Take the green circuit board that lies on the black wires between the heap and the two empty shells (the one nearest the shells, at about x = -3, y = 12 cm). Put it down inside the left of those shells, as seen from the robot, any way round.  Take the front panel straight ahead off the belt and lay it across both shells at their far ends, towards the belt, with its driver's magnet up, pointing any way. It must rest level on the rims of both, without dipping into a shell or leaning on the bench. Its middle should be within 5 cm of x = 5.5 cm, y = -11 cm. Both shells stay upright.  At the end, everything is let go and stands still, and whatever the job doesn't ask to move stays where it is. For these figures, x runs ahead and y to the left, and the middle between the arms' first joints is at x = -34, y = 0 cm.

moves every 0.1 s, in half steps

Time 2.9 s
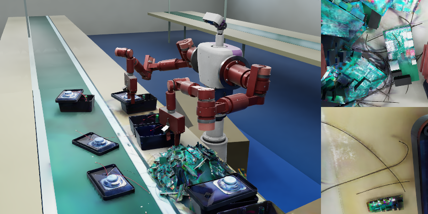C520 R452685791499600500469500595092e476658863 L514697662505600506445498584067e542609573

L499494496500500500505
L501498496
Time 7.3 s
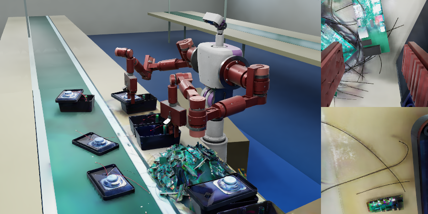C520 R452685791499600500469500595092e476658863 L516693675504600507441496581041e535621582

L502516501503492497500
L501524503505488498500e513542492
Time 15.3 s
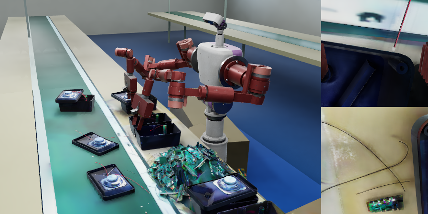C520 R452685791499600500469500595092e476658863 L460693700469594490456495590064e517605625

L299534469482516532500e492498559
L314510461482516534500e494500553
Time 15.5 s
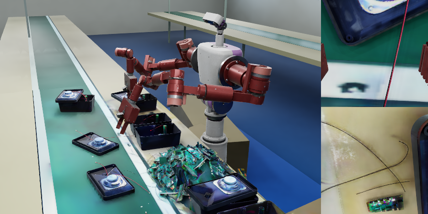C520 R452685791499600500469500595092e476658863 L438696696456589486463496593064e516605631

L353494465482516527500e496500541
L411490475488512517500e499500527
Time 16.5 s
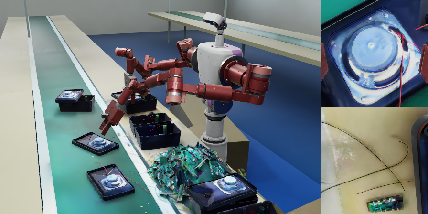C520 R452685791499600500469500595092e476658863 L419695691445582483469500595064e516606637

L481510493
L480512495
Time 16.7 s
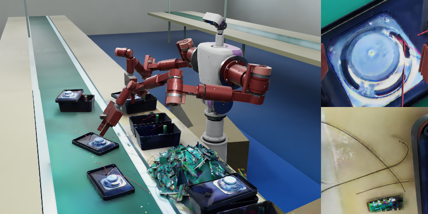C520 R452685791499600500469500595092e476658863 L417696690445582482469500595064e515608637

L480512495e499528502
L484514497e500530500
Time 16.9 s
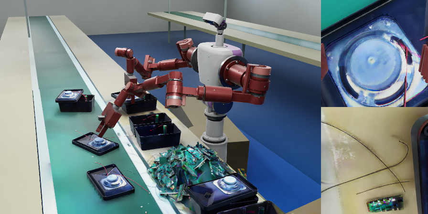C520 R452685791499600500469500595092e476658863 L415698689446582482469500595064e515611638

L486518497
L492522499
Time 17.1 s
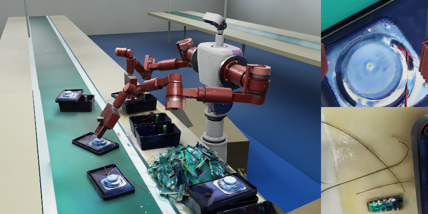C520 R452685791499600500469500595092e476658863 L414700689446582483469500595064e515613639

L498522499
L500522500
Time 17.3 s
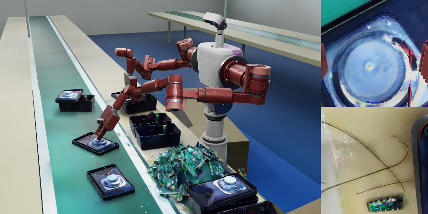C520 R452685791499600500469500595092e476658863 L414702689446582483469500595064e515614639

L500522500
L502516501
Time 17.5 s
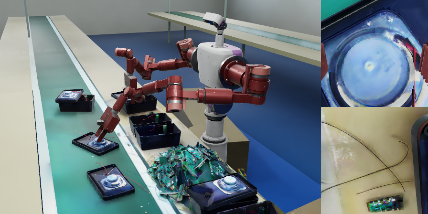C520 R452685791499600500469500595092e476658863 L414704689446582483469500595064e515616639

L502512501
L500506500500500500460e500514494
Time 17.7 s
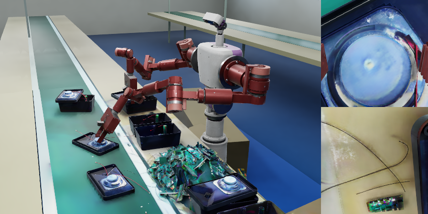C520 R452685791499600500469500595092e476658863 L414706689446582483469500595056e515616640

L498500499500500500460e500512494
L500502500500500500460
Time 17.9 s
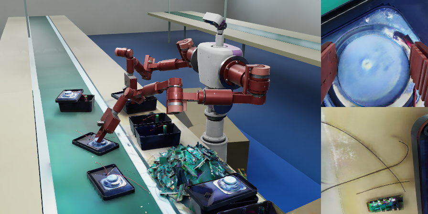C520 R452685791499600500469500595092e476658863 L414706689446582483469500595049e515618639

L500500500500500500460
L500500500500500500460
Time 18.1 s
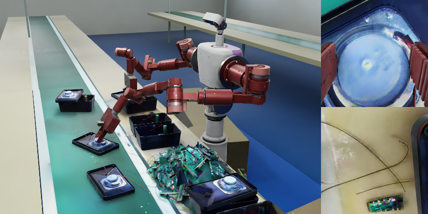C520 R452685791499600500469500595092e476658863 L414706689446582483469500595049e516618639

L500488500
L500476500
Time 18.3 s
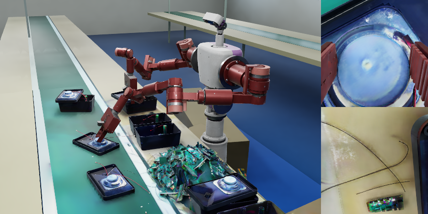C520 R452685791499600500469500595092e476658863 L414705690446582483470500595049e515617638

L508442503500518500490
L513408505502534501490
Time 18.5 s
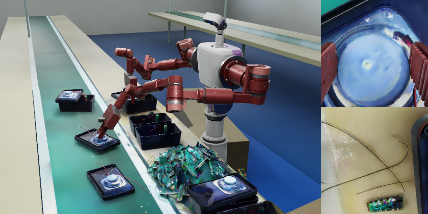C520 R452685791499600500469500595092e476658863 L416698691445583488479500598048e516612633

L524398504502536501490
L536402506500536500490
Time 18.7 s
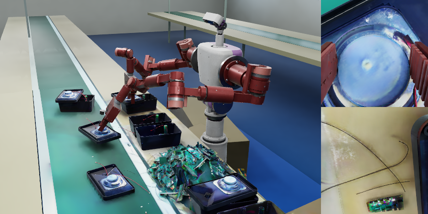C520 R452685791499600500469500595092e476658863 L419687692444583497494500600048e517605624

L543406511499536502490
L547408512501536503490
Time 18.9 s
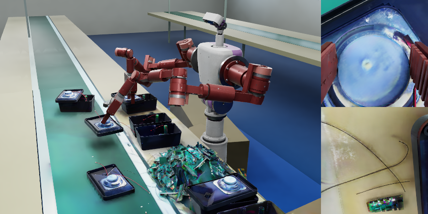C520 R452685791499600500469500595092e476658863 L424677693444583505508500600048e519600617

L526448505502518501490
L503486499
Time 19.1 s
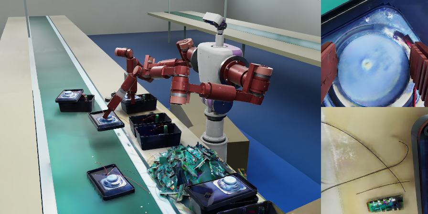C520 R452685791499600500469500595092e476658863 L426673693444582508513499599048e520597613

hold
hold
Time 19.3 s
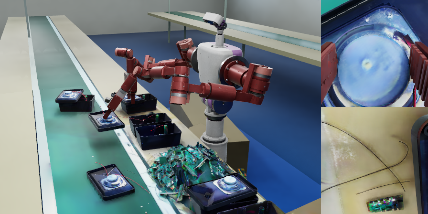C520 R452685791499600500469500595092e476658863 L426673693444582507512500599048e520598613

hold
hold
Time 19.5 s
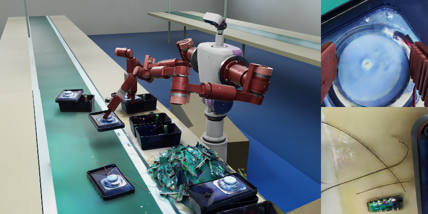C520 R452685791499600500469500595092e476658863 L426673693444582507512500599048e520598613

hold
hold
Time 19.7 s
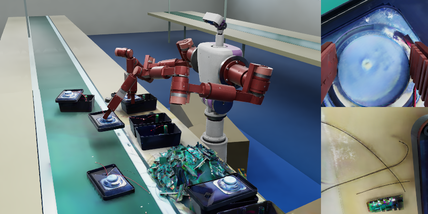C520 R452685791499600500469500595092e476658863 L426673693444582507512500599048e520598613

hold
L511504504500502500490e501502496
L543516515499504497490e501508492
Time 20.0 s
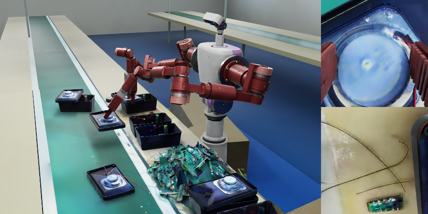C520 R452685791499600500469500595092e476658863 L429674694444582508514500599048e520598613

L582528531498508495490e502514488
L610532537495510496490e502518484
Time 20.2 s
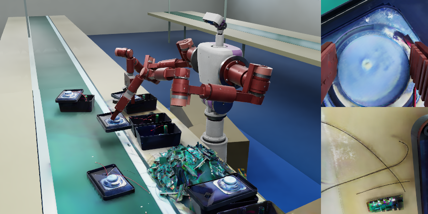C520 R452685791499600500469500595092e476658863 L439677698446584509517501599048e521600611

L628530539497510497490e503522480
L635520538500512500490e504524478
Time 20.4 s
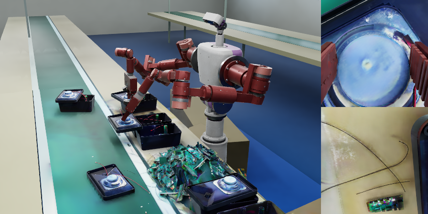C520 R452685791499600500469500595092e476658863 L453680703447584510520501598049e521602609

L633510533501512503490e506524479
L617502525503510503490e504522482
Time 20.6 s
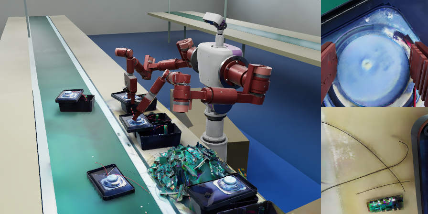C520 R452685791499600500469500595092e476658863 L467680706446583513524500597049e521604607

L589496517503508503490e503518486
L552496508501506503490e503510492
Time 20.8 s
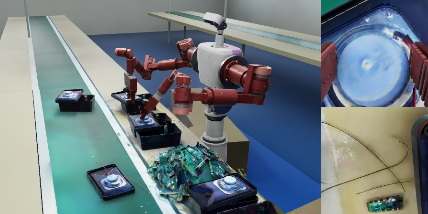C520 R452685791499600500469500595092e476658863 L476680707446583515527500596049e522606606

L520498503e501504496
hold
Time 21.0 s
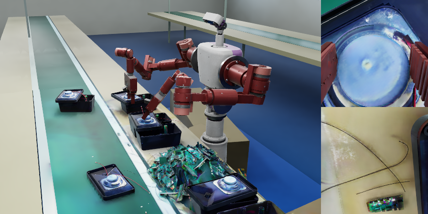C520 R452685791499600500469500595092e476658863 L477680708446582516528500596049e522606605

hold
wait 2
L498510499
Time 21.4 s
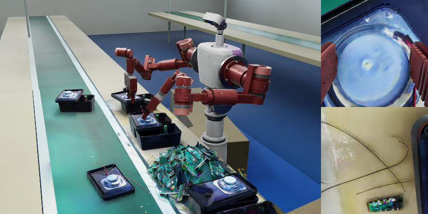C520 R452685791499600500469500595092e476658863 L477680708445582516528500596049e522607605

L498522499
L500520500
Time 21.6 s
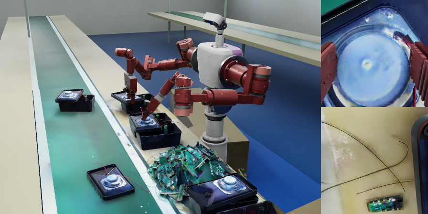C520 R452685791499600500469500595092e476658863 L477682707445582516528500596049e522608605

L500514500
L500508500e501526498
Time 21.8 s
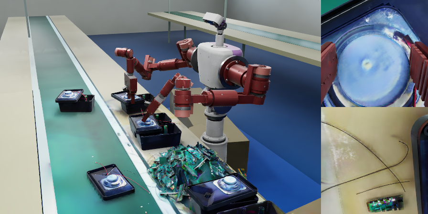C520 R452685791499600500469500595092e476658863 L477683707445582516528500596049e522609605

L500508500e501528498
L500506500503498499522
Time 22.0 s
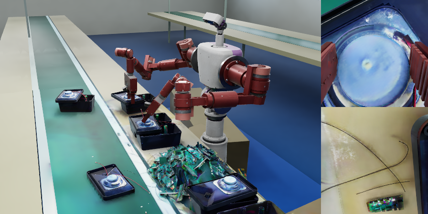C520 R452685791499600500469500595092e476658863 L477684708446582516527500596053e522612605

L500502500501500498522
L500500500500500500513
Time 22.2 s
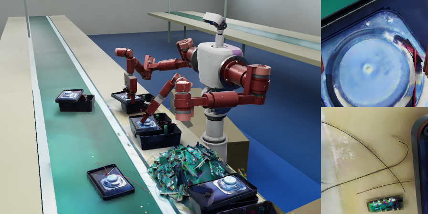C520 R452685791499600500469500595092e476658863 L476684708445582516527499596070e522612605

hold
hold
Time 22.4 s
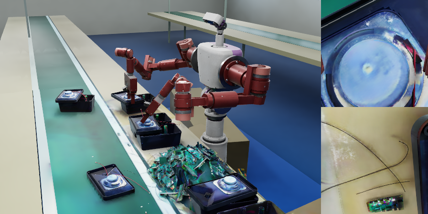C520 R452685791499600500469500595092e476658863 L476684708445582516527499596070e522612605

hold
L502488501
L502476501
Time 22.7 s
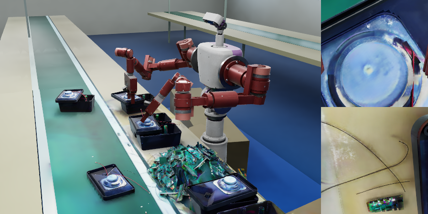C520 R452685791499600500469500595092e476658863 L476682708445582516527499596070e522611605

L507444498
L512416496
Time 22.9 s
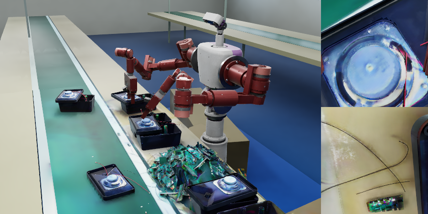C520 R452685791499600500469500595092e476658863 L477675707445582516527499596070e522607604

L524410492e505464491
L536412489e508470490
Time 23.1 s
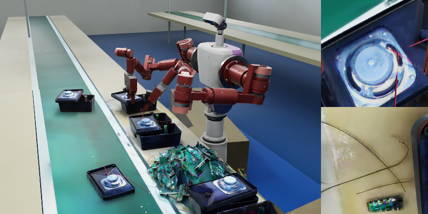C520 R452685791499600500469500595092e476658863 L480665706445582516527499596070e523603603

L521452495
L503488499
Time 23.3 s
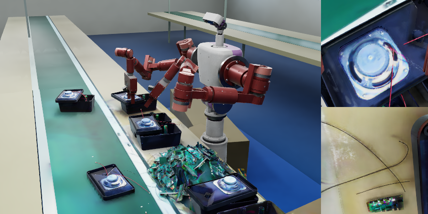C520 R452685791499600500469500595092e476658863 L482660706445582516527499596070e523601603

hold
hold
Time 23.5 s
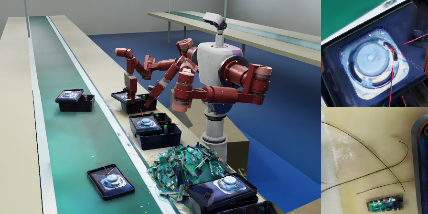C520 R452685791499600500469500595092e476658863 L482660706445582516527499596070e523601603

hold
hold
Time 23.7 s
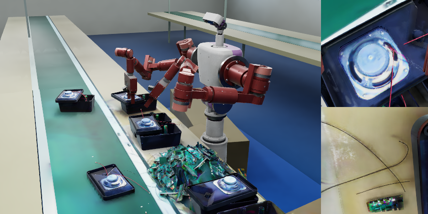C520 R452685791499600500469500595092e476658863 L482660706445582516527499596070e523601603

hold
hold
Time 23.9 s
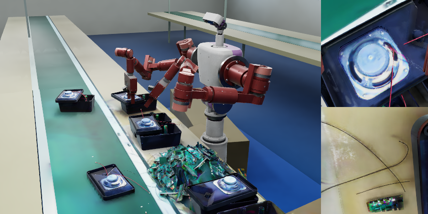C520 R452685791499600500469500595092e476658863 L482660706445582516527499596070e523601603

hold
hold
